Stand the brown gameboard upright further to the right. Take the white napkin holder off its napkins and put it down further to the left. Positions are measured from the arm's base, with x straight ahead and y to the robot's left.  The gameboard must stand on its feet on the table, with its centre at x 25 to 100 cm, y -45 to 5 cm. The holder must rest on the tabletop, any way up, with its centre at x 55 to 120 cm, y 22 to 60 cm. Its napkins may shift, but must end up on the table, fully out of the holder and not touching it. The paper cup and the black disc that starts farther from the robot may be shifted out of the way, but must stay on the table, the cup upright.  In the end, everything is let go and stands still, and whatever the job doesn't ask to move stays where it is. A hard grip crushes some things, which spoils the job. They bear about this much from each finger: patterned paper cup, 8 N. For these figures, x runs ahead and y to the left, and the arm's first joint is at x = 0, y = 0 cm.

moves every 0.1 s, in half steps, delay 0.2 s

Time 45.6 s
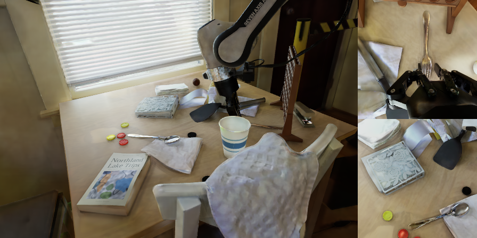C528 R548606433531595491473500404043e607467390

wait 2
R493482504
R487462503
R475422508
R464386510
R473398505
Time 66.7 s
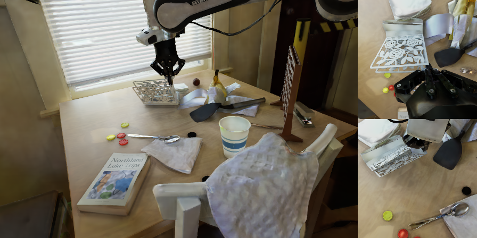C528 R487574461504598518599498484003e590505393

R505498503
R505498503
R504498502
R504498502
hold
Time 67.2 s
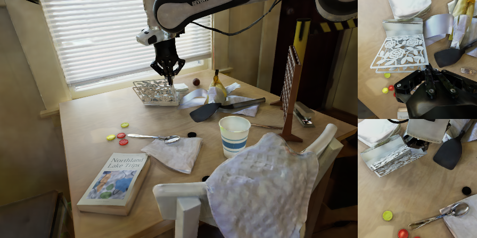C528 R488574461505598518599498484003e590505392

hold
hold
R502500496
R502500496
hold
hold
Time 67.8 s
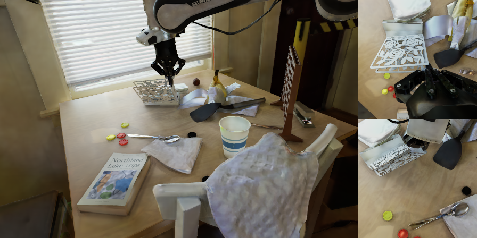C528 R488574461505598519599498484003e590505392

hold
hold
hold
hold
hold
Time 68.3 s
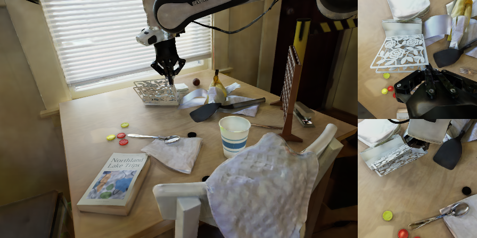C528 R488574461506598519599497483003e591504392

hold
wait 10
R495492485495498504497
R492486470490498506497
R496478449485498505497
R498472433481500503497
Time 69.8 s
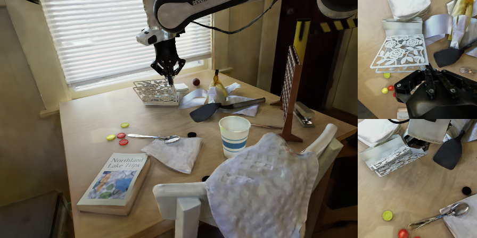C528 R487574460505598518599498484003e591503393

R498470420481502503497
R498472418483502501497
R504480436486502502497
R506482445487502500497
R506484455488502502497
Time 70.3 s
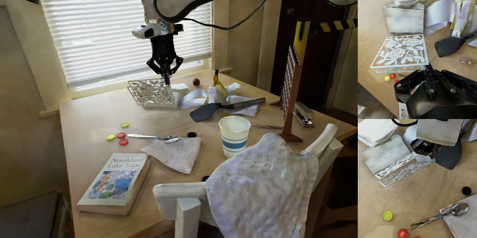C528 R485570449502599510599499485003e592495392

R505484459488504502497
R504486468491504502497
R504486471491504502497
R502488475491502502497
R502488477491502502497
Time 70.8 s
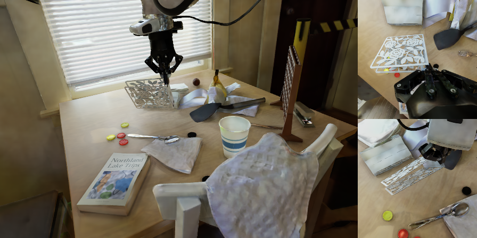C528 R485567441503600506599498485003e594489391

R502488477493502501497
R502488477493504501497
R502488477493504501497
R503490482493504501497
R505492488493502501497
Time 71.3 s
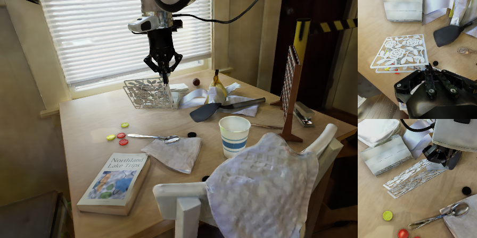C528 R485565438502600505599498485003e594487390

R505494490493502501497
R505496493494502502497
R503498495496502501497
R503496495496502501497
R500496497
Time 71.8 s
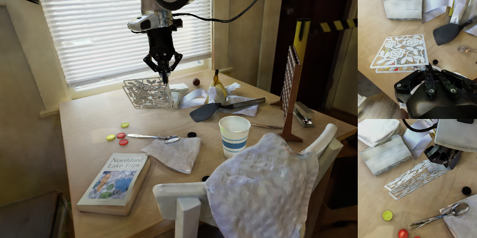C528 R485565437502600504599498485003e595486390

hold
hold
hold
R503502503
hold
